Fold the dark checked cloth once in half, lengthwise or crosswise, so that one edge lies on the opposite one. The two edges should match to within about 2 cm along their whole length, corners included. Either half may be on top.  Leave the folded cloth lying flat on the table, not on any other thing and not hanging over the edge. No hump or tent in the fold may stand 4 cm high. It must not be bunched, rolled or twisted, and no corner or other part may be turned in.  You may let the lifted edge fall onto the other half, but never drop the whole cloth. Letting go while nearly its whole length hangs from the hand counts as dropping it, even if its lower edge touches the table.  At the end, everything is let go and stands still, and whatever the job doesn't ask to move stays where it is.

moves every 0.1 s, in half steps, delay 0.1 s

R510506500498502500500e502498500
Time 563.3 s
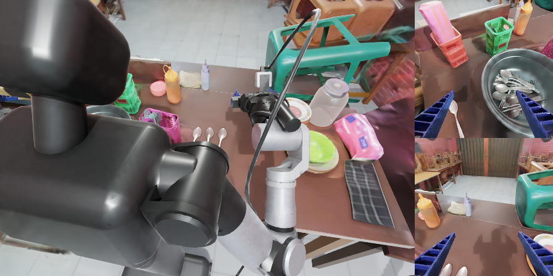C555 R539623393490525596599498510104e540635270 L349625374541557571586502449103e334586261

R539520500493510506500e508494500
R579540497484520510500e515488503
R618560489477530515500e523482503
R649568478474538520500e529476504
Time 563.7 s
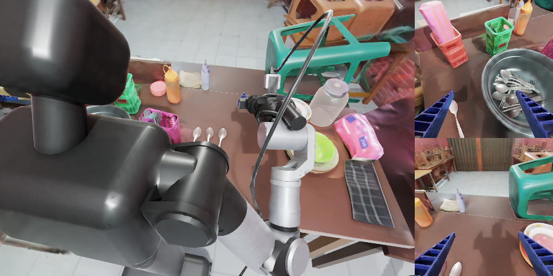C555 R553630392500534594600506498104e543633270 L349625374541557571586502449103e334586261

R676572460470548523500e533470503
R694570440471556525500e536464505
R701564418471562529500e536460507
R703556397474568532500e537458509
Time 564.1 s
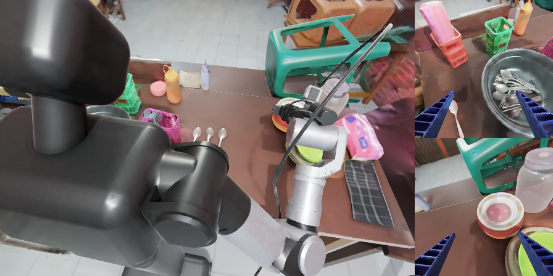C555 R591645380525556579588520458104e549626271 L349625374541557571586502449103e334586261

R693542381480574531500e537454509
R676532366484576532500e534452507
R653522357486574532500e532452507
R629512356490572531500e528452508
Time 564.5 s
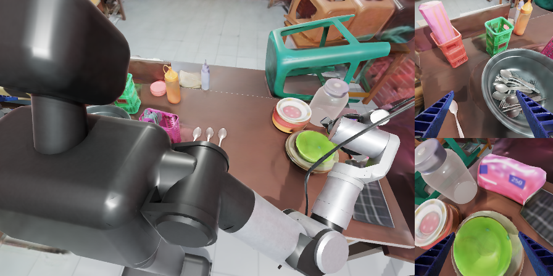C555 R627653354546573551548528417104e556617272 L349625374541557571586502449103e334586261

R602504364496568528500e524456507
R577500375499564525500e520460506
R557498392500556520500e518464506
R539498414499544516500e513470505
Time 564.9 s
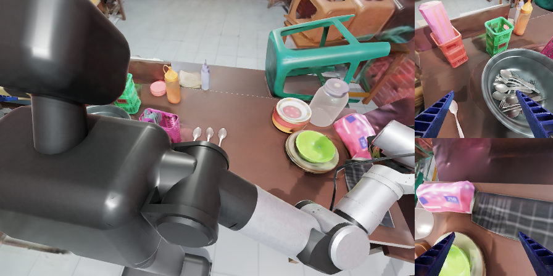C555 R644653328550582527500531405104e560609273 L349625374541557571586502449103e334586261

R523498438501532514500e510476506
R510498463502518508500e505486503
R505498485501508504500e502496500
R501500496
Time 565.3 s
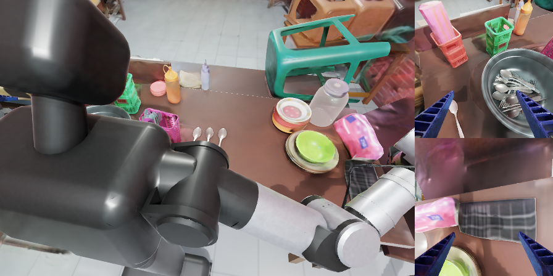C555 R647653319548585520484531406104e562605274 L349625374541557571586502449103e334586261

hold
hold
hold
R497516476494500501477
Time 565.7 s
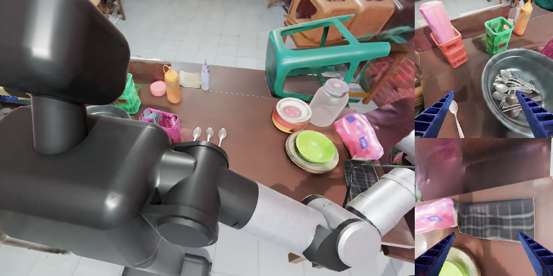C555 R647653319548586520484531406104e562605274 L349625374541557571586502449103e334586261

R493532450488502503477
R494530454491502504487
R496532460491500504465
R494542452487502505466
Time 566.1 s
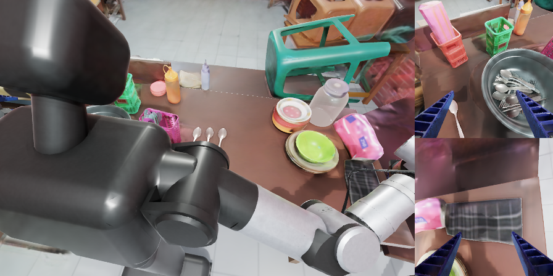C555 R646658311546588514483524405069e561606272 L349625374541557571586502449103e334586261

R492552444485502505479
R493556450485502505489
R494562454483504506492
R494556464485502505495
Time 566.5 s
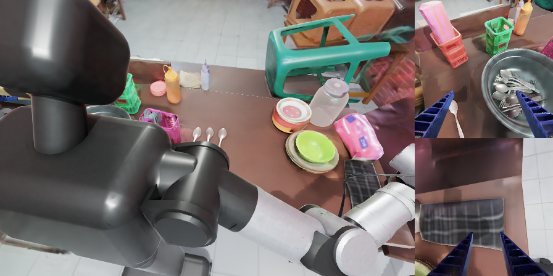C555 R645669301543590502480512403041e560608271 L349625374541557571586502449103e334586261

R495552477491500504500
R498548482495502503500
R497544484495502503500
R498528492
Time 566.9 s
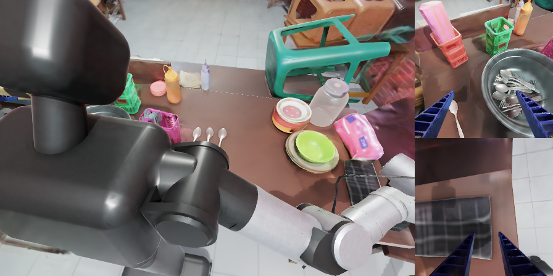C555 R645678296541591497479506402041e560610273 L349625374541557571586502449103e334586261

R497524497
R500524498
R498524498
R498518498
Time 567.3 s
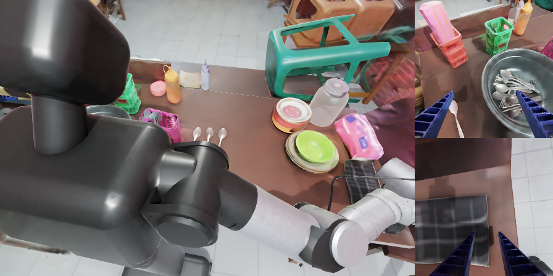C555 R645682296541591496479505402041e560611274 L349625374541557571586502449103e334586261

R500516498
R500516500
R498518500
R498518500
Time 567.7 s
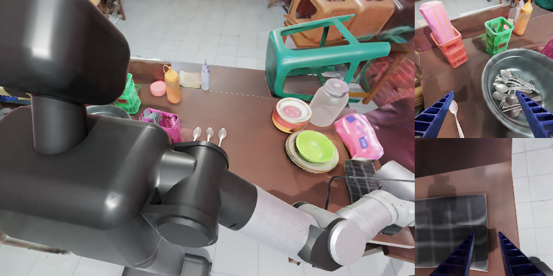C555 R645685295541591496479506402041e559612274 L349625374541557571586502449103e334586261

R500510500500500500460
R500504500500500500460
R498504498498500500474
R496506499500500500492
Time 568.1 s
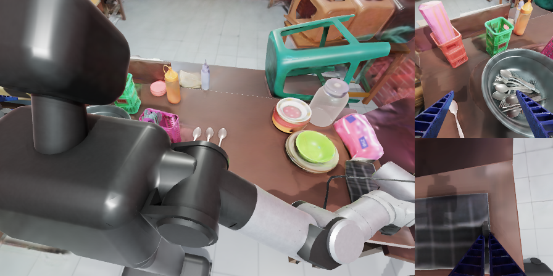C555 R645686296541591496479505402008e559612275 L349625374541557571586502449103e334586261

R498504498500500500492
R498504498500500502492
hold
hold
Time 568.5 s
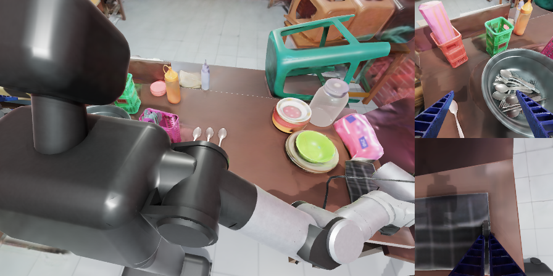C555 R645686296541591496479506402008e559612275 L349625374541557571586502449103e334586261

hold
hold
R500480500
R500458502
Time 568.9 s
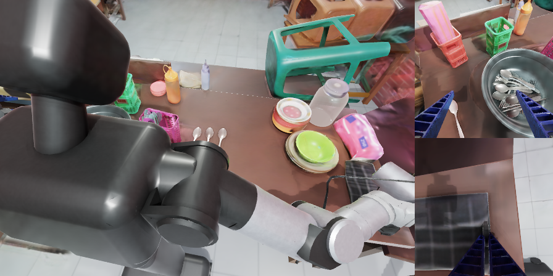C555 R644686295540592496479505402008e559612274 L349625374541557571586502449103e334586261

R506430507503500495492
R512414516506500490492
R515404532512500487492
R517400550515502484492
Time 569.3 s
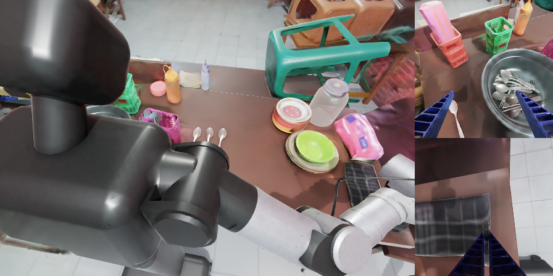C555 R644672298543590499478510403008e560609271 L349625374541557571586502449103e334586261

R522412573519502482492
R525424589521502481492
R523448589521502481492
R522464581519500482492
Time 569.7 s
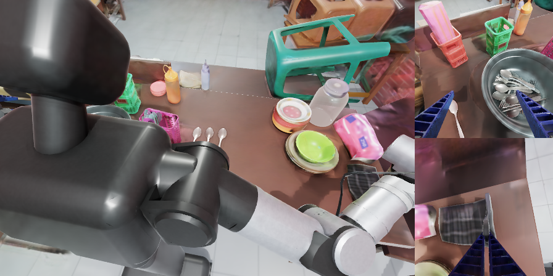C555 R648658313553584509477525406008e560609272 L349625374541557571586502449103e334586261

R516480574517500484492
R518490574517502486492
R517500578517502486492
R516506574515502486492
